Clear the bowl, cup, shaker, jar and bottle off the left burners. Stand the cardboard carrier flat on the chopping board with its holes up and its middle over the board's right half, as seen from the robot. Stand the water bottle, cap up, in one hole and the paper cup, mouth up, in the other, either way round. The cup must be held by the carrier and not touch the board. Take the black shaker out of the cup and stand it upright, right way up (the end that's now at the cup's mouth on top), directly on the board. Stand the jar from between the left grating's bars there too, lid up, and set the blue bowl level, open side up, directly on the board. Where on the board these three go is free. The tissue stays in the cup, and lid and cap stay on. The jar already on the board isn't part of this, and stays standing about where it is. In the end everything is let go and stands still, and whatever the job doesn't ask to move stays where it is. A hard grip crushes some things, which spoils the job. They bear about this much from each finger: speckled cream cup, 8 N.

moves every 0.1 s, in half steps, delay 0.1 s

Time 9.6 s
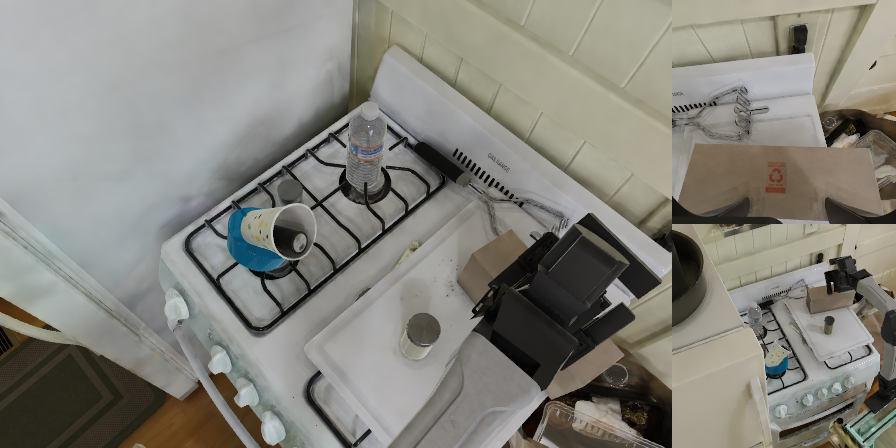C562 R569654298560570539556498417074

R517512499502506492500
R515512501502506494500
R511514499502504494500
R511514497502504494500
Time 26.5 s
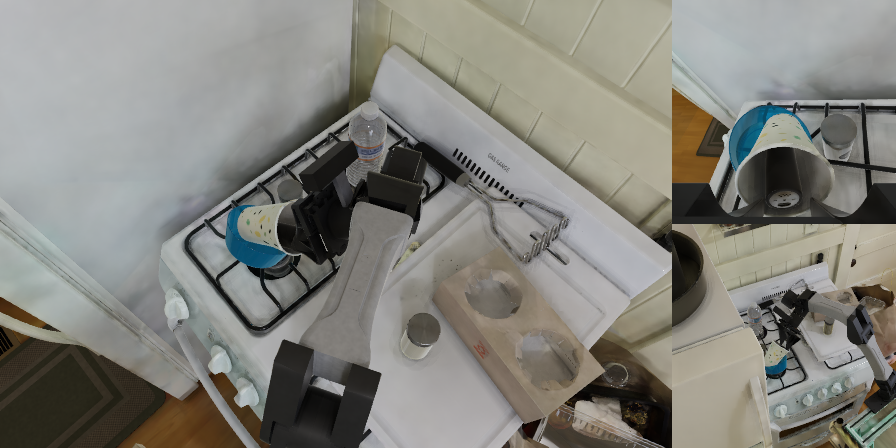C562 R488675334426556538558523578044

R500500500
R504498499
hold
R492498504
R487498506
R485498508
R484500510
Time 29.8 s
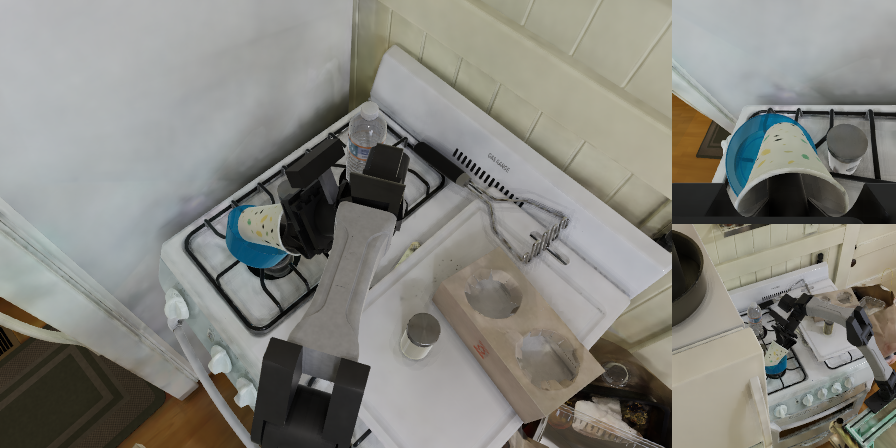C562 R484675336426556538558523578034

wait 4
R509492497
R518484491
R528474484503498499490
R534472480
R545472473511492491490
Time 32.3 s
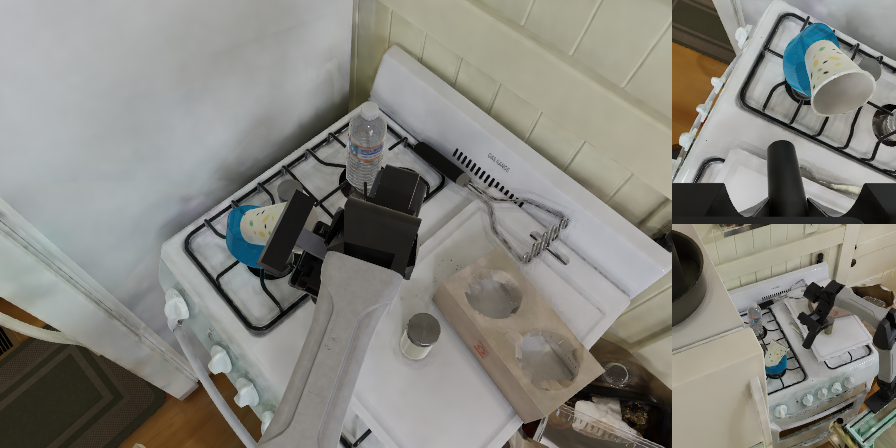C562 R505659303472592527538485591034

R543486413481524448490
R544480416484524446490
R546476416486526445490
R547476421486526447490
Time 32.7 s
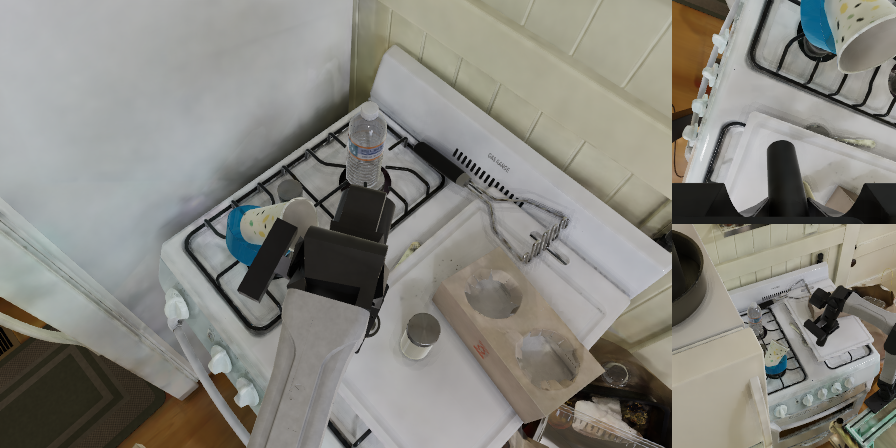C562 R509656291498598520543482589034

R546480424486524451490
R539486439488520460490
R528508454482514477490
R518524470478508489490
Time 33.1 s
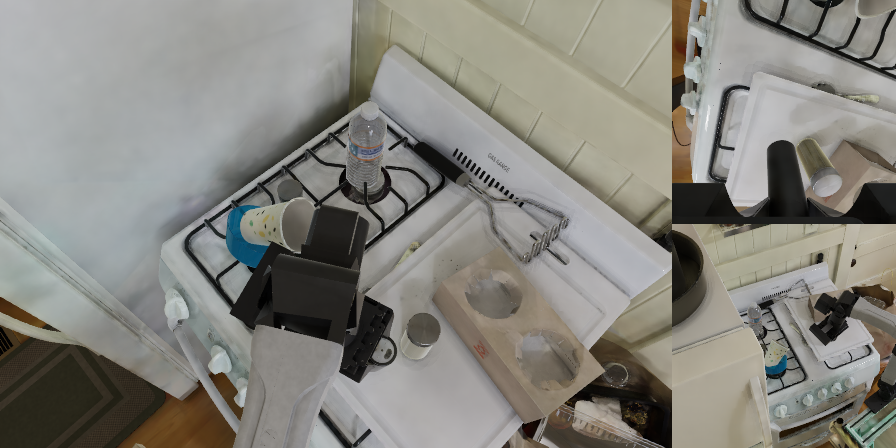C562 R514653283519597515546478586034

R511534478477506499490
R508542482474504502490
R507542485476504503490
R506538487480502504490
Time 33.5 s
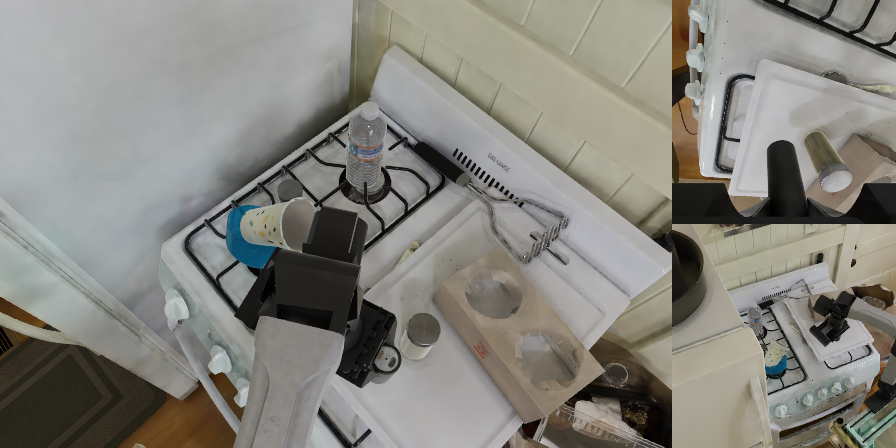C562 R514656281519598506547485587034

R504532487482502505490
R504534487481502506490
R504536487481502506490
R504530489485502506490
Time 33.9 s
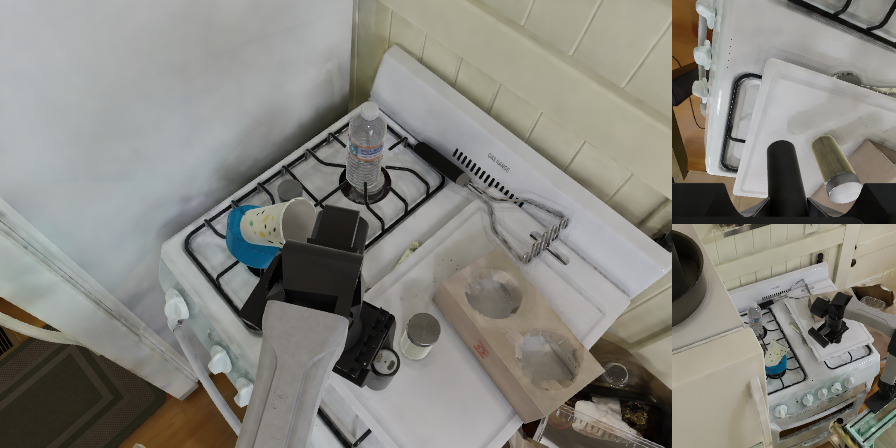C562 R514659281518598500547491588034

R503522490490502505490
R503518490492502506490
R502516492492502504490
R502516492492502504490
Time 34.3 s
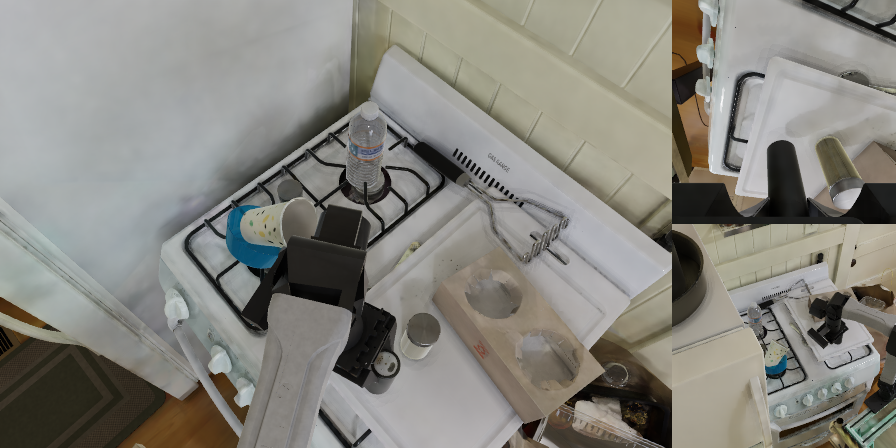C562 R514660280517598498548493588034

R502516494494502504490
R502514494494502504490
R499512496
R497508497
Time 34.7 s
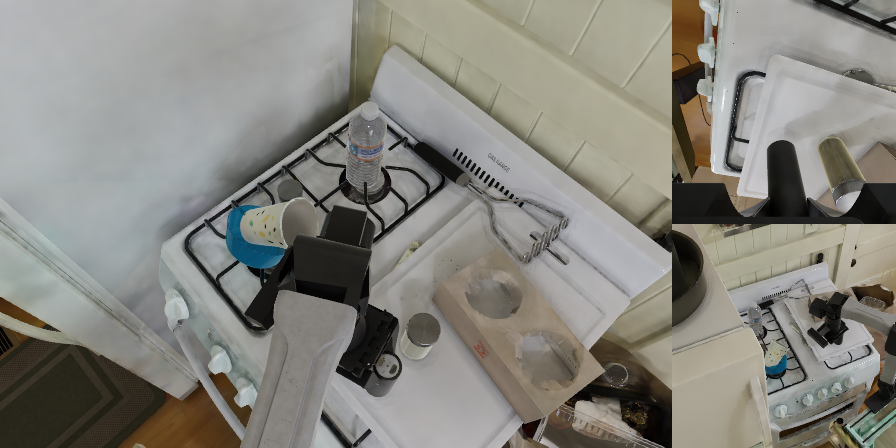C562 R515661280516599496549495587034

R497506497
R499504497
hold
hold
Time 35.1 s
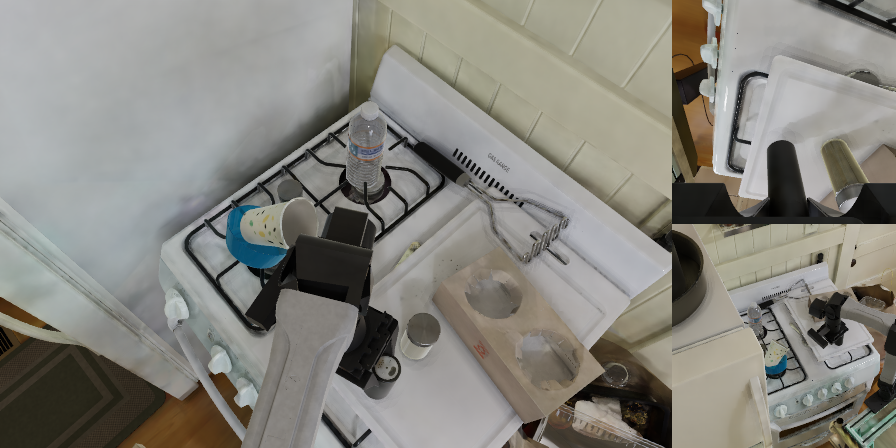C562 R515662280515599495549496587034

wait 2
R501504503501498496490
R503510503502498492490
R506514506504496489490
R513510511507496484490
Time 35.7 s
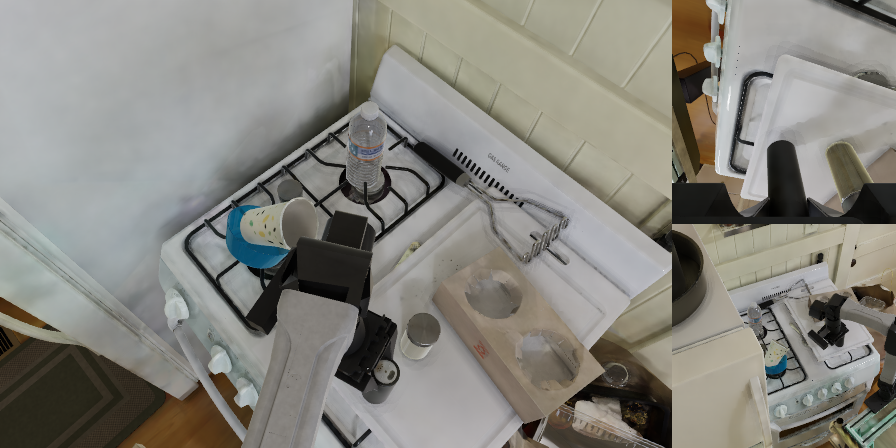C562 R514665278515599492549500587034

R514500515512496483490
R511494516513496485490
R510492516514498488490
R500500500500500500490
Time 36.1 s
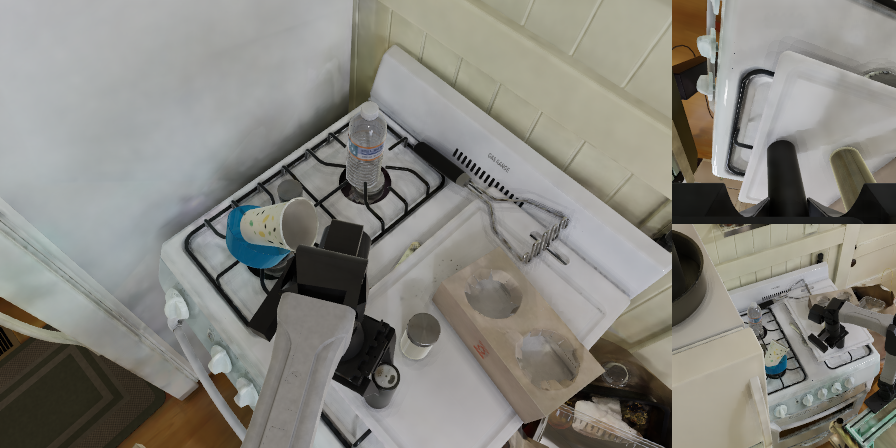C562 R515667278518598492548498588034

R500500500
hold
hold
R497500501500500500522
R497500501500500500522
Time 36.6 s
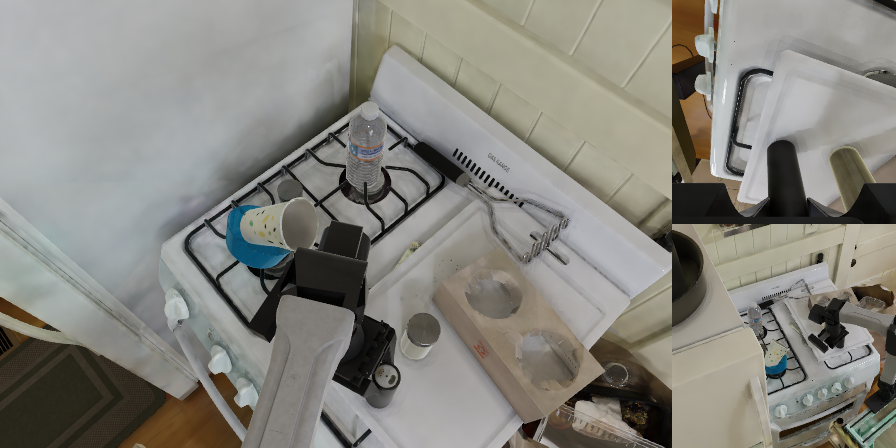C562 R515667278518598492548498588034

R497500501500500500521
hold
R501498504
R501498504
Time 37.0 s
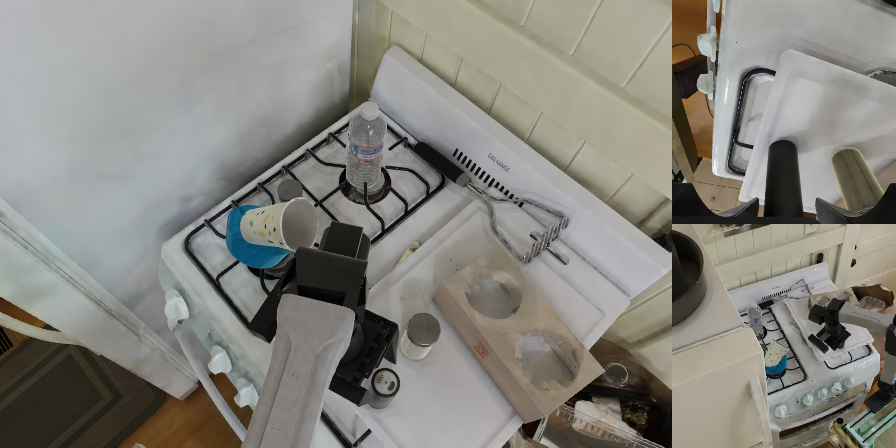C562 R515668278518598491548499588055

R501498504
R501498504
R501498504
R490480511509500497500
R477464520515502492500
R469464530525512494500
R467468529533522496500
R477484526535534501500
R482494530540542507500
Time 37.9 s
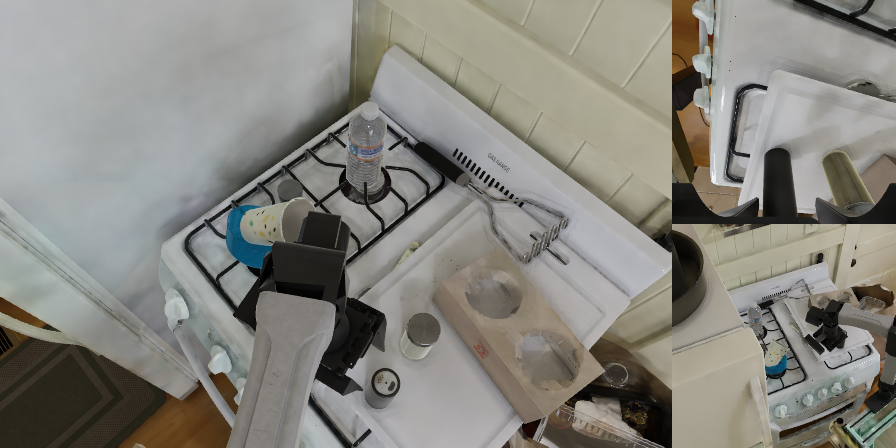C562 R510665282520598499553490584055

R481504534541546511500
R479510537542546514500
R477512537541546516500
R476512536541546517500
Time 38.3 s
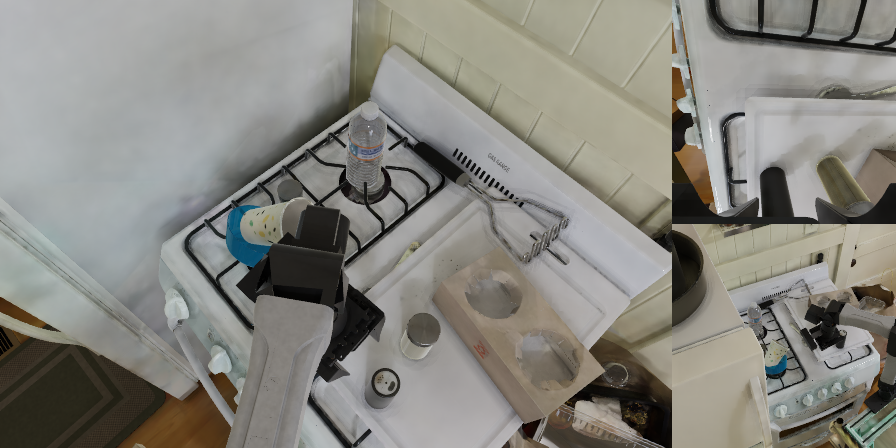C562 R508667287516598512570481569055

R477508539540548519500
R478506541539548521500
R478504541539548523500
R478504541539546523500
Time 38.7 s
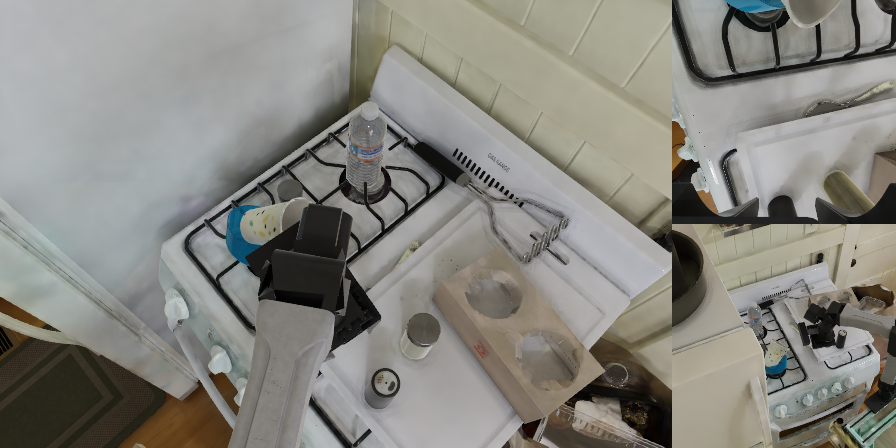C562 R505670293511596524585478548055

R477500543540546526500
R477496545539544528500
R476492549539544530500
R476488549539544530500
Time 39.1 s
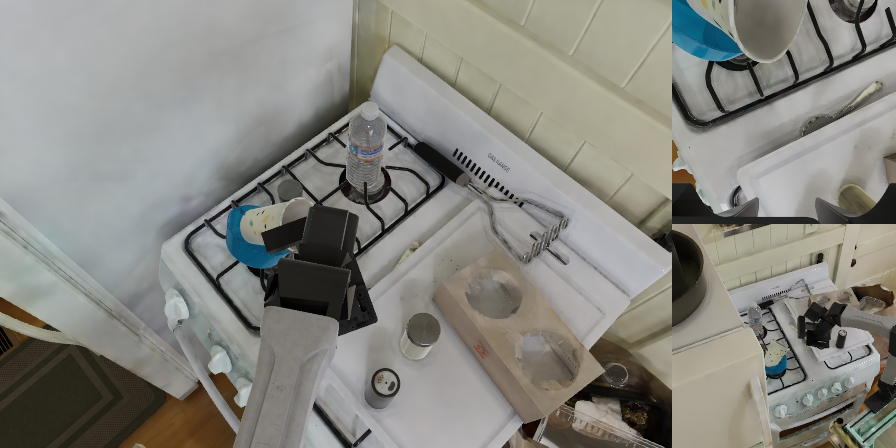C562 R502671299506593536595483526055

R474486548538542531500
R474482546538542533500
R476478547537540535500
R476474547536540537500
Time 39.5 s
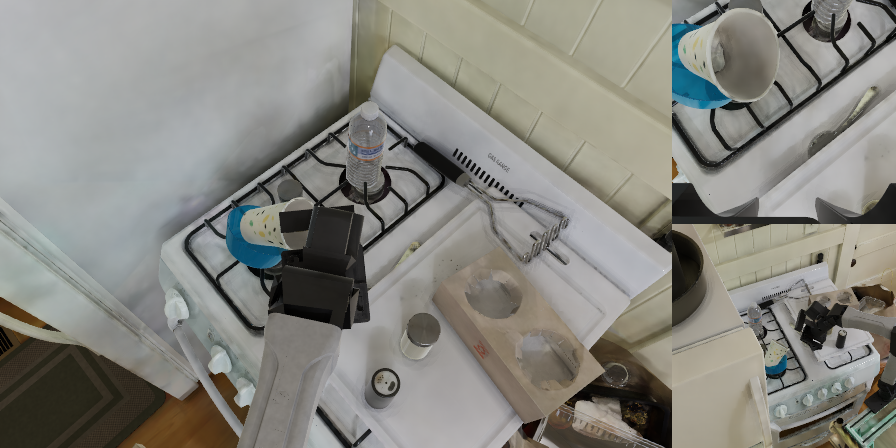C562 R498671305501587548600496505055

R477470545536538537500
R475466544534538538500
R476462543535536541500
R476458543535534541500
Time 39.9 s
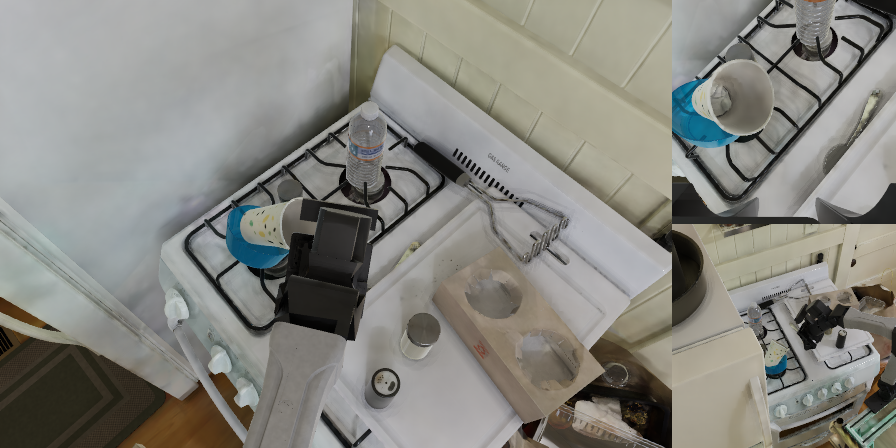C562 R495669312497580560598514487055

R477454539534532543500
R477448539534532545500
R477444537533530547500
R476440534533528547500
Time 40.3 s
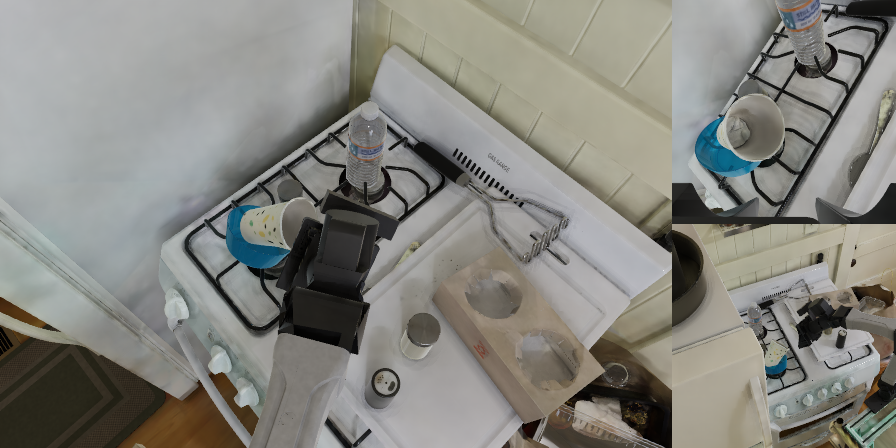C562 R493665317492571570590536475055

R477438530531524548500
R476434528530522550500
R477432526530522550500
R478430522529520552500
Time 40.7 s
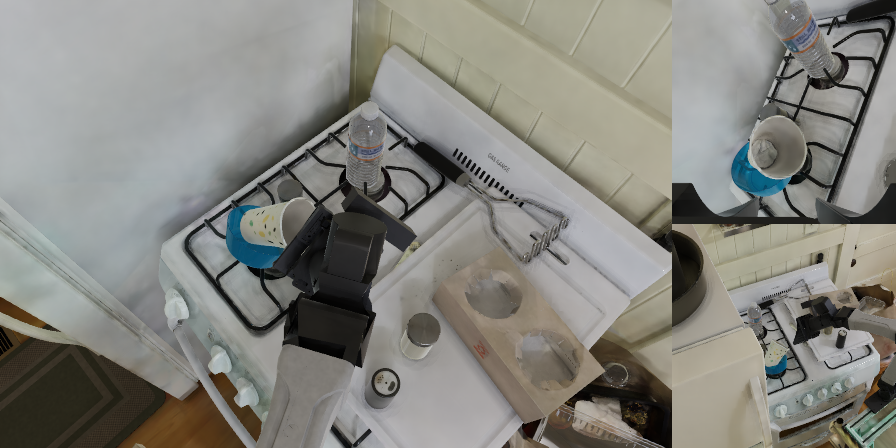C562 R490659321486559579575558469055

R481444521523514539500
R487458521518508527500
R489472520514504515500
R492486518511504510500
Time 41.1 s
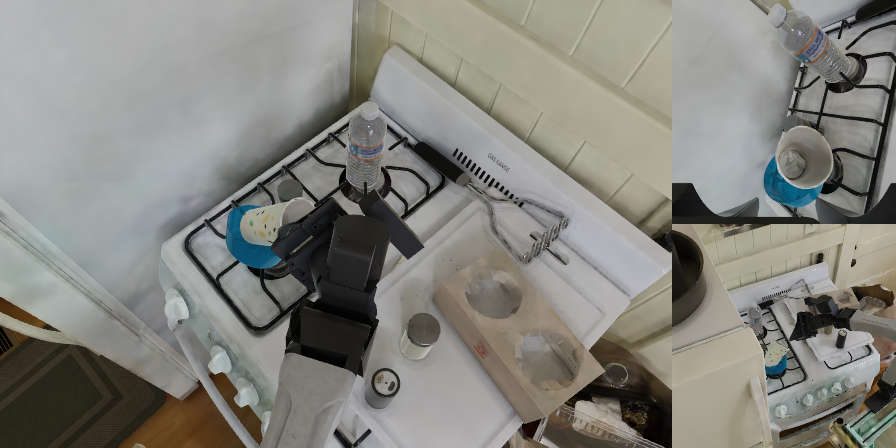C562 R488653324483550585563572471055

R493496516508502509500
R494502517506502508500
R494510513502502507500
R493510508
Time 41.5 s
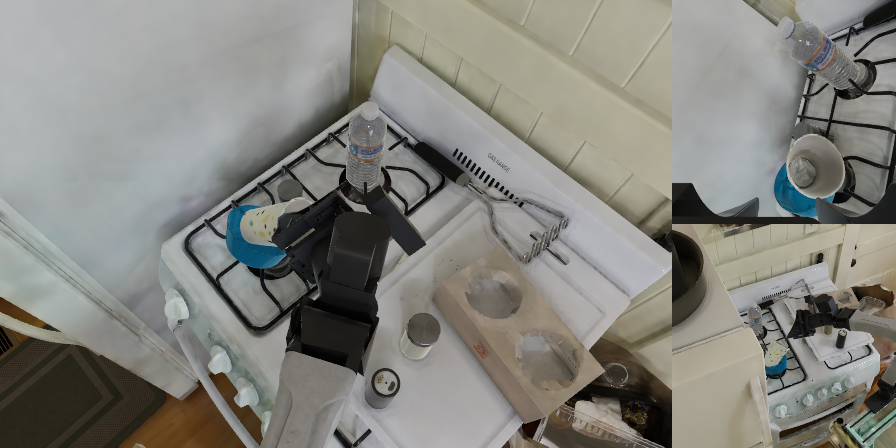C562 R489652327483547587561574472055

R492508504
R493508502
R493508502
R494508500
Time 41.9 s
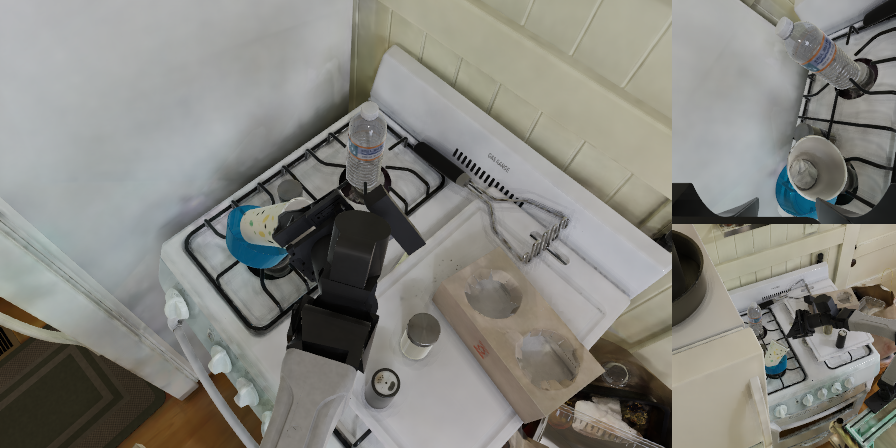C562 R488651327483546587560575472055

R496510501
R498508499
R500504500
hold
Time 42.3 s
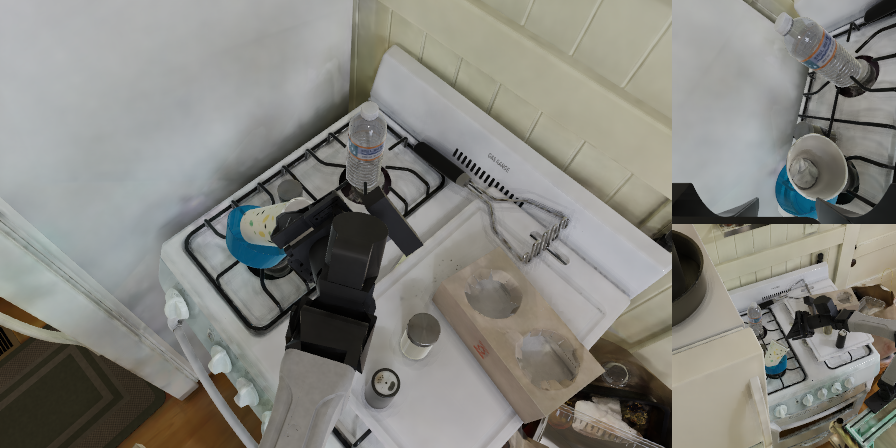C562 R488652327482546587559575472055

hold
hold
R499504504498498499472
R495508509499498497472
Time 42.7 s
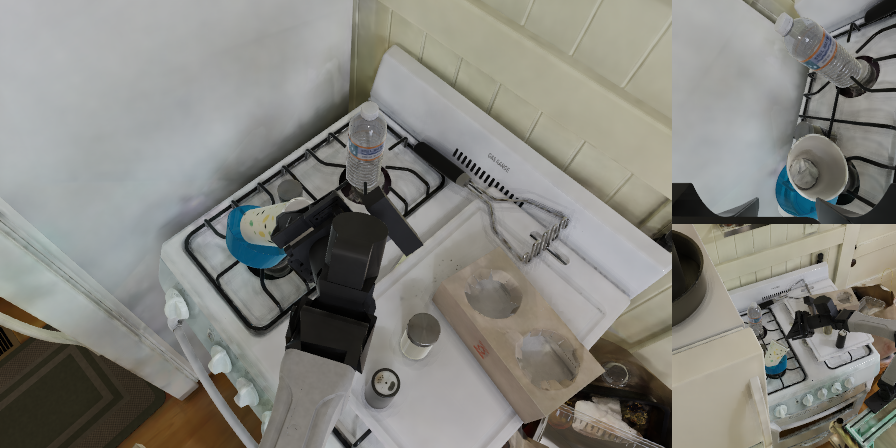C562 R488652327482546587559575472042

R494510513499498497486
R495506515501498496508
R498500518
R500498519502498494500
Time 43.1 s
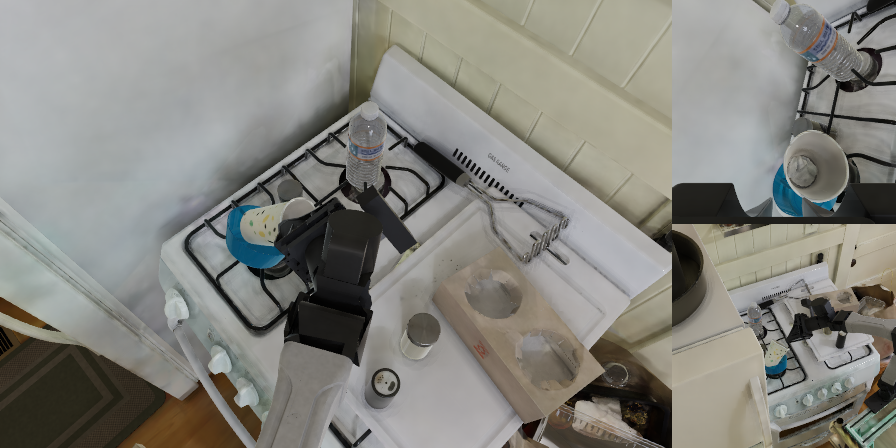C562 R486656329481548586560575472028

R501498521502498494500
R501494521502498492500
R504484520506500494500
R503478522509498492500
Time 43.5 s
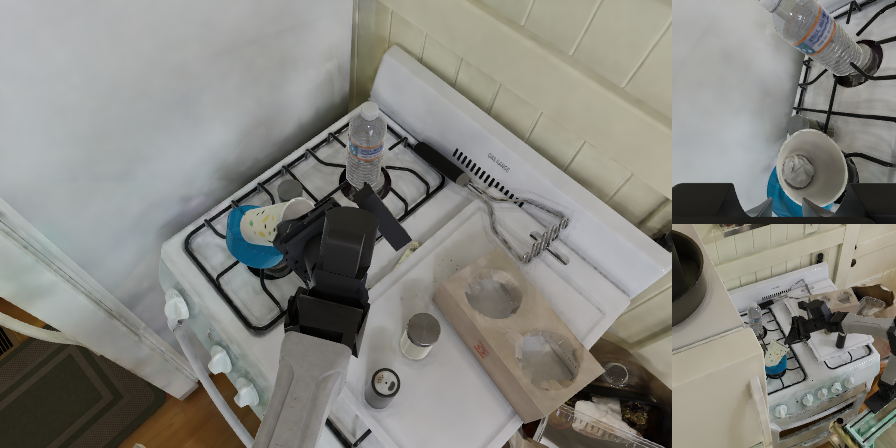C562 R485659330479550584560574470028

R503478524509498492500
R504482527507498492500
R501484528507498492500
R501484528507498492500
